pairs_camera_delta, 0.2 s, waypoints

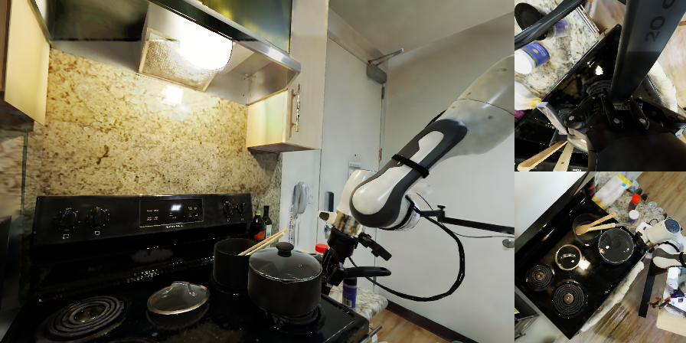R 189 326 580, -34 94 5, -10 2 -99, 29. Camera 373, 5 -100 1

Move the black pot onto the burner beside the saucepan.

position x=+27 y=+4 z=-1 rotation rx=-1.6 ry=-1.6 rz=+1.3 grip=-29
